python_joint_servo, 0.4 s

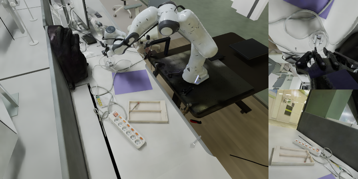R joints -14 43 -27 -98 1 151 52, 558 -482 136, 1 -38 -92, 100 8 -2, 37. Camera 826 691 1018, -26 -60 -75, -92 40 0
arm.servo_j([-0.236, 0.751, -0.470, -1.703, 0.023, 2.634, 0.907])
arm.gripper.move(0.037)

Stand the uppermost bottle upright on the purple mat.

arm.servo_j([-0.268, 0.762, -0.444, -1.676, 0.053, 2.614, 0.900])
